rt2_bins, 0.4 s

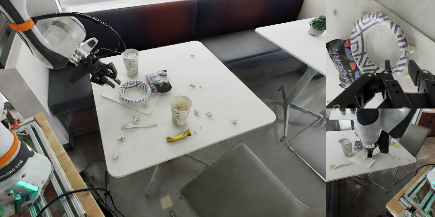R 426 178 83, 46 -38 -80, -62 51 -60, 32. Camera 173 -435 624, 44 49 -75, 75 -66 1

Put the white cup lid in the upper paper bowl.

0 130 128 131 129 129 128 164
